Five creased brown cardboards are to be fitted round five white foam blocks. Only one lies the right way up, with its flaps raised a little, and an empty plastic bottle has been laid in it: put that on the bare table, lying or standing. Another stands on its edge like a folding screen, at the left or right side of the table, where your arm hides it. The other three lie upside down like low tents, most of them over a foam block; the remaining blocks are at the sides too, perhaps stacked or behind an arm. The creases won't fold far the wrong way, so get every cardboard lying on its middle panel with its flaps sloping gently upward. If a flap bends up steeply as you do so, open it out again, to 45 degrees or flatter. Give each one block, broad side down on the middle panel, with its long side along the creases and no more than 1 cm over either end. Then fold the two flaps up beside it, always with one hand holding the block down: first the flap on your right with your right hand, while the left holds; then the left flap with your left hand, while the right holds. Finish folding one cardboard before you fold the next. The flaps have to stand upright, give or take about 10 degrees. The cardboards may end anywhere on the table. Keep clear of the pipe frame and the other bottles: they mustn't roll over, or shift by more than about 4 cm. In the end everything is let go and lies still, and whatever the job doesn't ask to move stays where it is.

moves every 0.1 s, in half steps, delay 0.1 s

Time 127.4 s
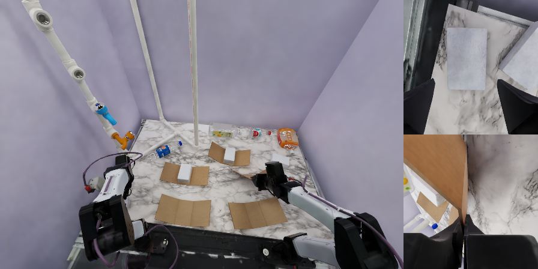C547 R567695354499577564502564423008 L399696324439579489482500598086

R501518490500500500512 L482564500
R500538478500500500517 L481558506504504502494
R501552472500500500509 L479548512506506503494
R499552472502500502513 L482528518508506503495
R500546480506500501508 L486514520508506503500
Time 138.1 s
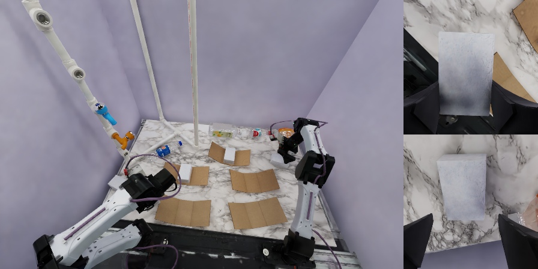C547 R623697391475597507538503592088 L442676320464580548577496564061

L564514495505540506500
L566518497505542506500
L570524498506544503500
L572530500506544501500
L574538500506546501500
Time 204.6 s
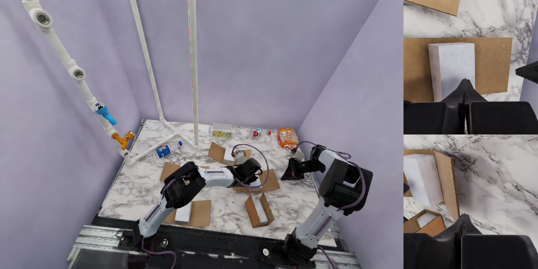C547 R606698356446579529583556500000 L570697360553561559574433502000

R498478518509498505500
R500478516509498505500
R498478516509498505500
R497482510507498505500
R496488502503500506500
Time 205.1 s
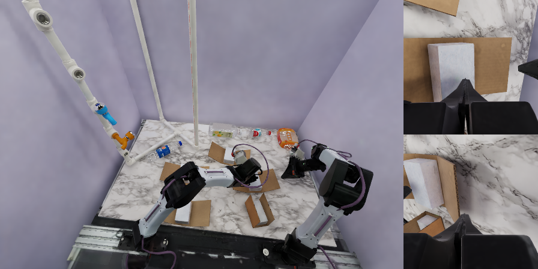C547 R607697358446578531582556502000 L570697360553561559574433502000

R496494496
R497496494
R497498494
hold
hold
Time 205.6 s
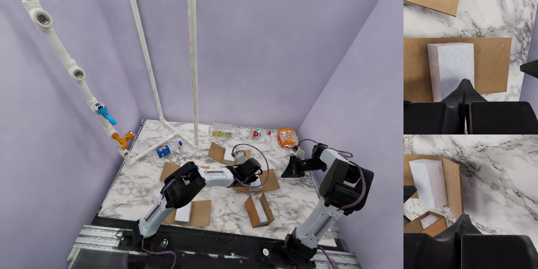C547 R606695358444576532581559502000 L570697360553561559574433502000

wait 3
R500506500 L498506500
R498512500 L500510500
R496522498 L502518502
R496532498 L504526502
R494540497 L504536502
R491546495 L504544502500498502500
R492548497 L498552498499500506500
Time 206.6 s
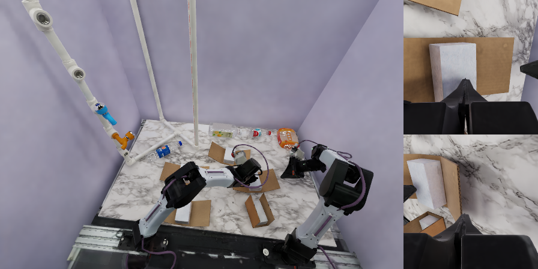C547 R606697358444576532581559503000 L570699360553562559575434503000

R492544497 L494552497497500506500
R492540497 L490550497497498508500
R492532497 L487552495497500508500
R494530497 L485556494495500511500
R494528497 L481560494495500513500
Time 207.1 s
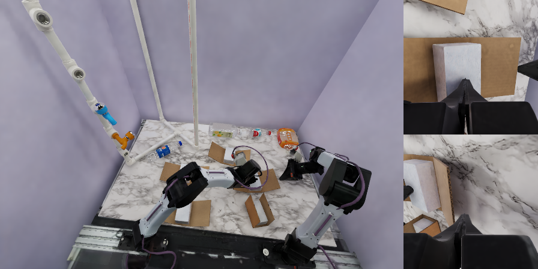C547 R606701358444576533581558503000 L570701360552562558575434503000

R491528495 L479566490494500515500
R491528493 L477572489494500517500
R489526493 L475576489492500517500
R491524493 L473576489492500517500
R491522493 L473576489492500519500
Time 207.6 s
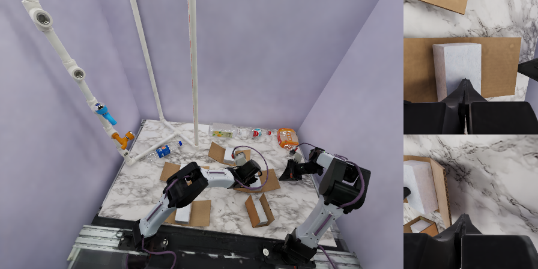C547 R606703358444576533581558503000 L570701360552562559575434503000

R489522493 L472576487492500519500
R489522493 L472576487492500519500
R489520491 L472576487492500519500
R491518493 L472576487492500519500
R494510499 L472574487492500519500
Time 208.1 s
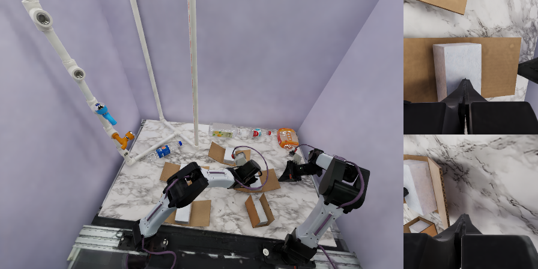C547 R606705357444576532581559502000 L570702360553561559575433503000

R498504502 L470574487492500519500
L468574485492500519500
L468574485492500519500
L468574485490500521500
L468574485490500521500
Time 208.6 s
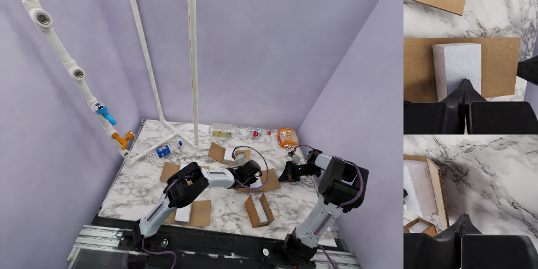C547 R605706357444576532581559502000 L571702360553561559574433502000

R498500496 L468574485490500521500
R494500497 L468574483490500521500
R486498498 L468574485490500521500
R478496500 L468574483490500521500
R470488501 L468574485490500521500
R464480504 L468574483490500521500
R458460507506500495500 L468574485490500521500
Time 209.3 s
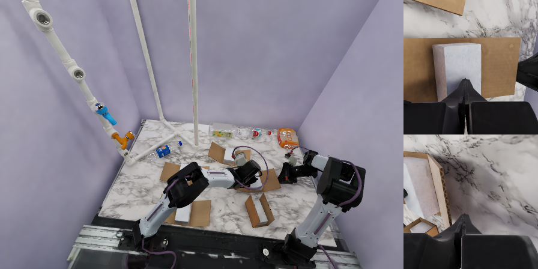C547 R600708356442576529580560500000 L571702360553561559574433502000

R455440511509500495500 L468574483490500521500
R451430512509502493500 L466574486490500521500
R449432508509502495500 L468574483490500521500
R454448505506504495500 L468574485490500521500
R464462504506504495500 L468574483490500521500
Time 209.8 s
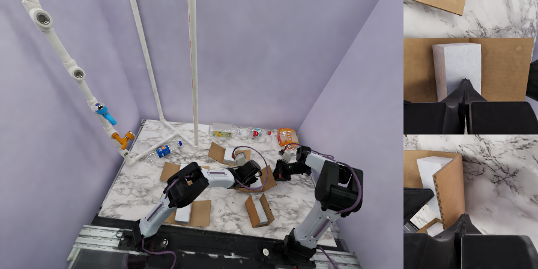C547 R590701356442576529580560503000 L571702360553561559574433502000

R476472505504506496500 L468574485490500521500
R485476506506506495500 L468574485490500521500
R491476507505504493500 L466574486490500521500
R491476507507504493500 L468574483490500521500
R491478507507502493500 L468574483490500521500
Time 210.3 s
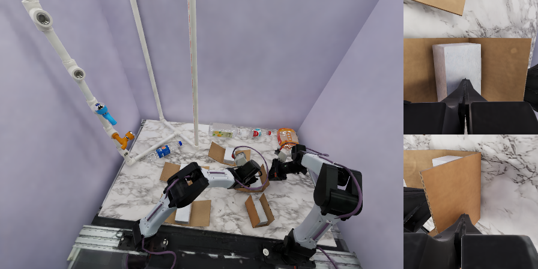C547 R584699355442576528580560501000 L571702360553561559574433502000

R491480507509502495500 L468574483490500521500
R493480509509502495500 L468574485490500521500
R497480508509502495500 L468574485490500521500
R499480510509502495500 L468574485490500521500
R503480510509502495500 L468574483490500521500
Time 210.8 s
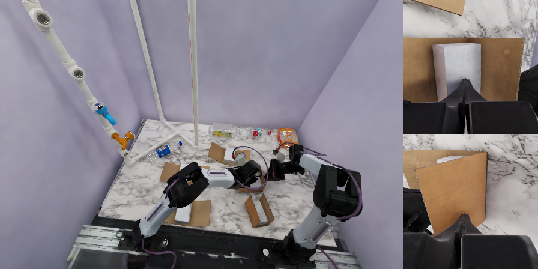C547 R581699355442576528580560500000 L571702360553561559574433502000

R503480510509502493500 L468574483490500521500
R505480509509500493500 L468574483490500521500
R505480508509500493500 L466574486490500521500
R505482508509500495500 L466574486490500521500
R505488506506500497500 L468574485490500521500
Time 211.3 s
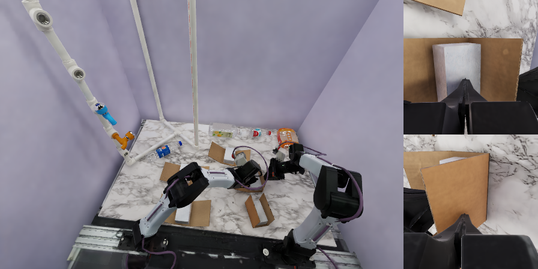C547 R581697356443577530581559501000 L571702360553561559574433502000

R504496504 L468574483490500521500
R502504500 L468574483490500521500
R502504500 L468574483490500521500
L466574486490500521500
L468574485490500521500
L466574486490500521500
L468574483490500521500
L468574483490500521500
L468574483490500521500
L468574483490500521500
R504500502 L477546491495500513500
R508496501 L487518495499498506500
R512494501 L496496502500498500500
R516484502 L500466504503498494500
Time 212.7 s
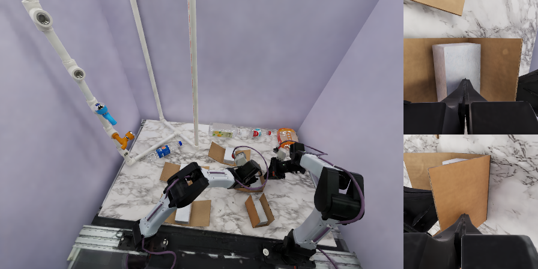C547 R582696356444577531581558502000 L571702360553561559574433502000

R521478506502500498500 L505438508507498489500
R523474506 L509416507508498485500
R516456502499498488500 L509390507512498479500
R514436500496496480500 L511364507513498474500
R494424505493494473500 L496364502513498474500
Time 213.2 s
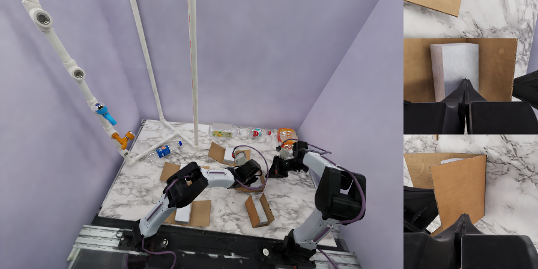C547 R585693357446578531582557501000 L571699360554559559573432502000

R476418505492494469500 L482378498512498479500
R450438500493494471500 L450414487506498485500
R437456495491500475500 L425450478503498492500
R457470491494504483500 L436468483501498494500
R457484495496508484500 L434466485501498492500
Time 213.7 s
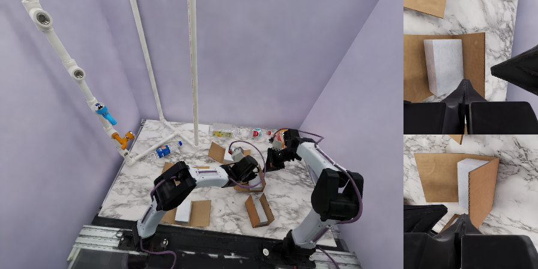C547 R578685359457587524590543505000 L565687358557555561570428500000

R456490501500508486500 L434458487503498490500
R460490504503508488500 L440462485503500490500
R460502506505504487500 L434458483503500490500
R469516508506506485500 L434456483505500489500
R481518508506506485500 L440466485503500492500
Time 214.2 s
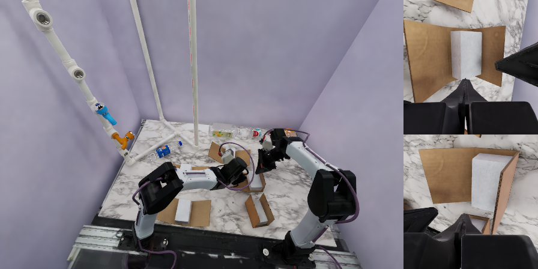C547 R569686358463591520593537504000 L552687354555558560571430502000

R492542505502504480500 L436476485503500492500
R507558505499502474500 L438484487503500492500
R517566506497502472500 L438514487503500492500
R517568504495502474500 L453522493503500492500
R516556502498502478500 L474518501507502489500
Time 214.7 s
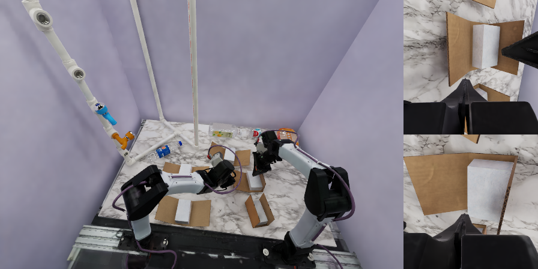C547 R568693358474595519597526504000 L539689350554560559572431504000

R513534505502502486500 L486510504507502489500
R509518505503502490500 L492504503507502489500
R505510506503502494500 L492506503505502491500
R502510502 L492508501503500494500
R500510502 L490512501503500494500
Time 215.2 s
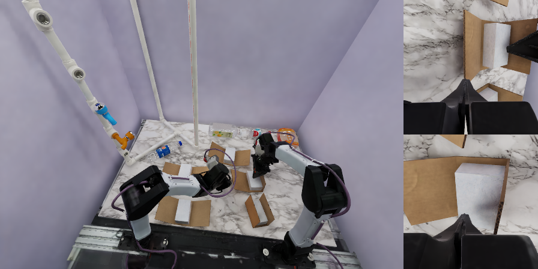C547 R569698358480596519598520504000 L536694350555559559572430503000

R500508500 L490514501
R500508498 L490518501502500496500
R500506498 L490520501
R502504498 L492514503
L492510501
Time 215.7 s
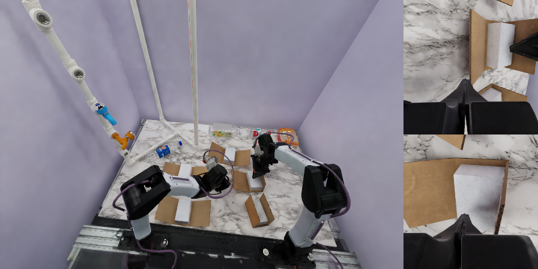C547 R569699358481596519598518504000 L535696350555559559572430503000

L494504501
L494502501
L494502501
L494504501
L496502500
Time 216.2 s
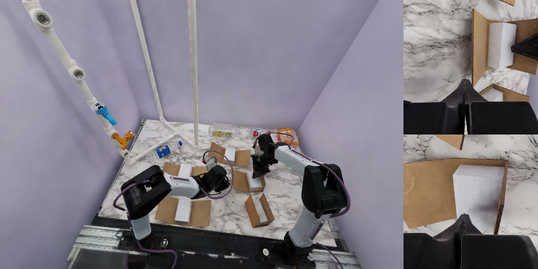C547 R570699358482596520598518503000 L534697349555559559571430503000

hold
L502494502
L502496502
hold
hold
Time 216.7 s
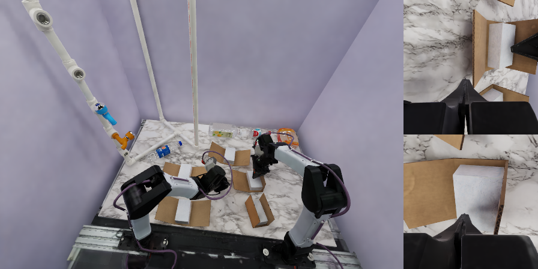C547 R570699358482596520598518503000 L534697350556557560570429502000

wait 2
R500504500 L500508500
R500510500 L504514502
R500516502 L508526501
R500522504 L512536503
R501516506 L510530501
R500516504500500500500 L512524501
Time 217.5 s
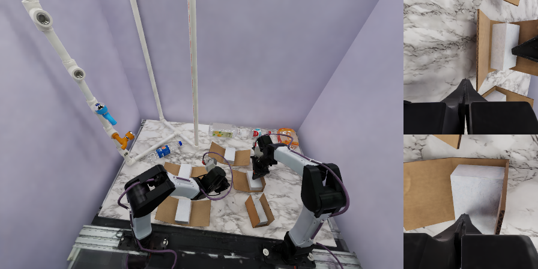C547 R570701357482597518598518503000 L535700350556558559571429503000

R502514504 L512514501
R502516504 L514516502
R502514502 L510516501
R504516500498500500500 L510514501
R506520497496500498500 L512510501
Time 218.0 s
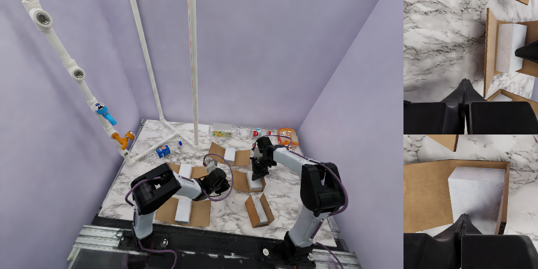C547 R570703357482597518598518503000 L536704351556558559571429503000

R508524495494500499500 L512512501500498500500
R507524493494500499500 L510512501
R507522493494500499500 L510506501
R505522493494498499500 L512498503
R503522494494498499500 L512494503
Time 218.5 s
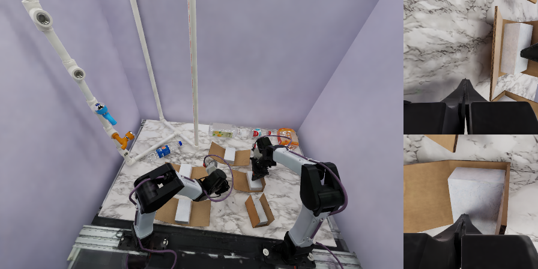C547 R570703357482597518598518503000 L536707351555559559571430503000

R503522494494498499500 L512494503
R505522493494498499500 L512494503
R505522493494498499500 L513492505
R505520493494498499500 L511490507
R505520493494498499500 L509488507
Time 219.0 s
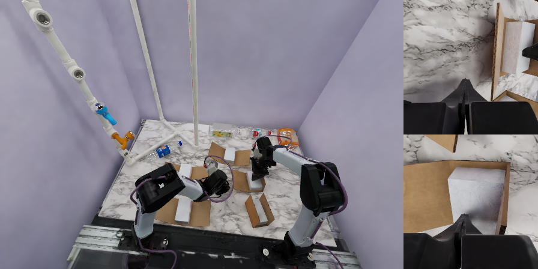C547 R570703357482597518598518503000 L536707350555559559572430503000

R505522493494498499500 L504492504
R505522493494498499500
R503522494494498499500
R503522494494498499500
R505522493494498499500 L502500500
R505522493494498499500 L504500500
R505522493494498499500 L512500501
R505522493494498499500 L518500500
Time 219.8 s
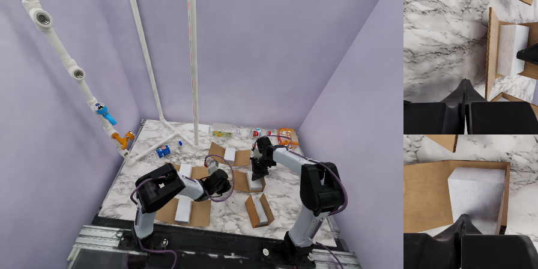C547 R570703357482597518598518503000 L537706351555558560571429503000

R505522493494498499500 L526500499
R505522493494498499500 L528502499
R503522494494498499500 L532496498
R505522493494498499500 L534490498497500506500
R505520493494498499500 L536482498495500507500
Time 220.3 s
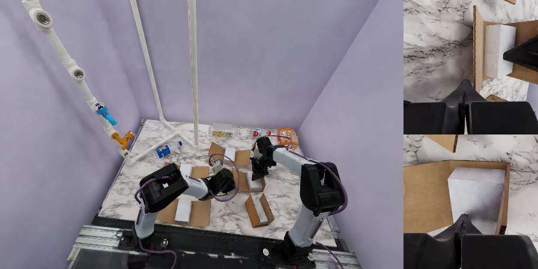C547 R570703357482597518598518503000 L545703352557555561569427502000

R505522493494498499500 L538478498495500507500
R503522494494498499500 L536486496495498509500
R503522494494498499500 L530498495493498511500
R505522493494498499500 L521508494493498513500
R505522493494498499500 L513516494493498513500
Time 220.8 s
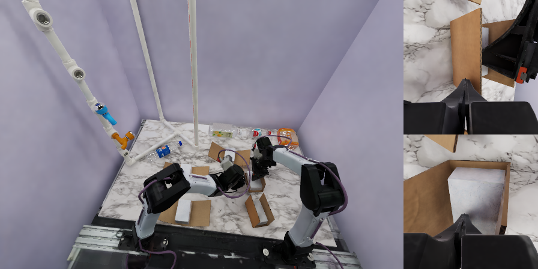C547 R570703357482597518598518503000 L555694352559553561567426501000

R505522493494498499500 L510518497493498513500
R505522493494498499500 L508518495495500511500
R505522493494498499500 L508518495495500509500
R505522493494498499500 L502516496495500509500
R505520493494498499500 L502516496497500508500
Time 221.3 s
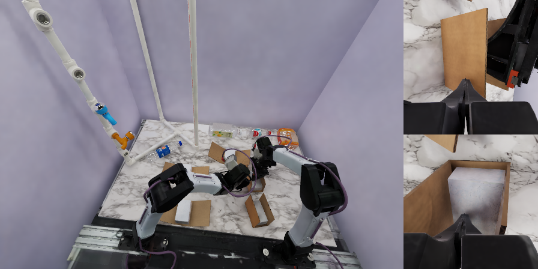C547 R570703357482597518598518503000 L560694352557555560568427502000

R505522493494498499500 L504516496497500508500
R503522492494498499500 L504516496497500508500
R503522494494498499500 L504518496497500506500
R505522493494498499500 L498518496497500506500
R505522493494498499500 L494518497497498506500
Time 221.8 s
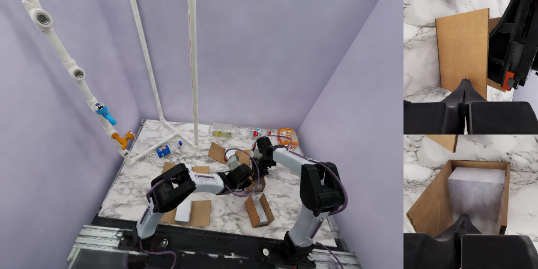C547 R570703357482597518598518503000 L562694352557555560569427501000

R505522493494498499500 L494516497497498506500
R505522493494498499500 L494516497497500506500
R505522493494498499500 L494514497497500506500
R505522493494498499500 L494514497497500506500
R503522494494498499500 L494512499497500506500
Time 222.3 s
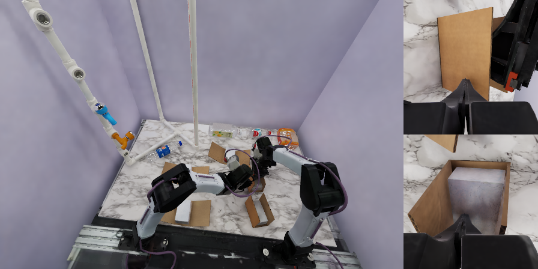C547 R570703357482597518598518503000 L562695352556557560570428502000

R505522493494498499500 L496506498
R505522493494498499500 L498504500
R505520493494498499500
R503522494494498499500
R503522492494498499500
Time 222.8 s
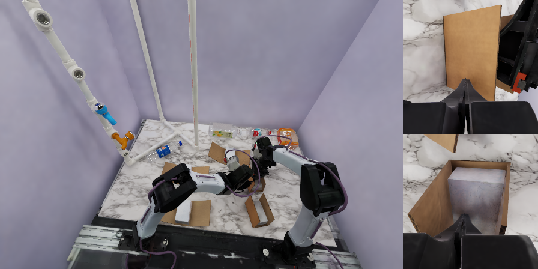C547 R570703357482597518598518503000 L561696352555559560571430503000

R505522493494498499500
R504514498496498502500
R502506504501498508500
R502506504499498512500
R502506504500498516500
R502508504500498520500
R502508504500498520500
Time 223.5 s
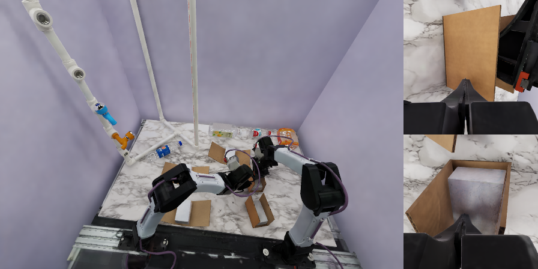C547 R570703357477596518597523502000 L561696352555559560571430503000

R504514500498496518500
R506518497497496512500
R507522493495496509500
R507522493496496504500
R507522493496496502500
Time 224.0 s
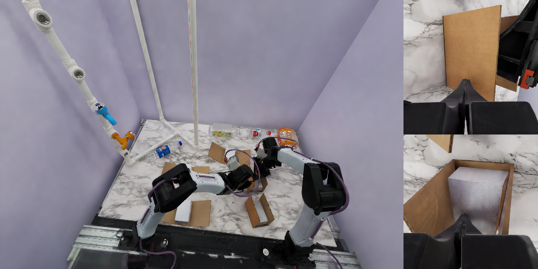C547 R570703357469593517595532501000 L561696352555559560571430503000

R507520493
R507520493
R507520493
R507520493
R507520493
R507520493
R507520493
R505520493497496488500 L482488500
R505520493498496478500 L462478498
R504500500501496472500 L444462502
R507480505502498468500 L426444506500504498500
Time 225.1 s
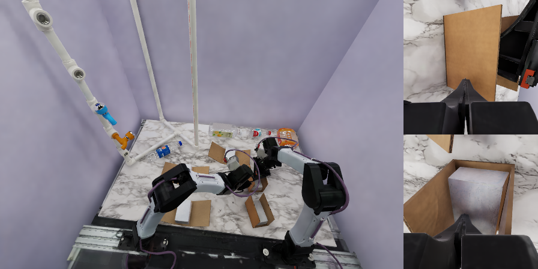C547 R570704357469594517595531502000 L560697352555559559572430504000

R513450507503498473500 L434442536502508498500
R519422508502500484500 L444458559502514502500
R521412510503502492500 L458488555501516506500
R521400510506502495500 L468510558501522508500
R521396504506502497500 L483512560501524506500
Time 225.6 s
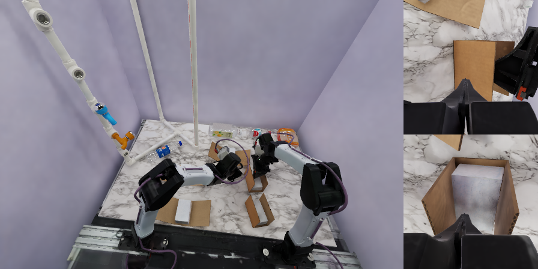C547 R570698359480597517598520504000 L550689362556558559570429503000

R524388499 L487518568501528506500
R520404500506500499500 L488518552501522506500
R517420506508502503500 L487518550501524506500
R513436511507504505500 L489516549499526506500
R512440519507506509500 L491516565499528506500
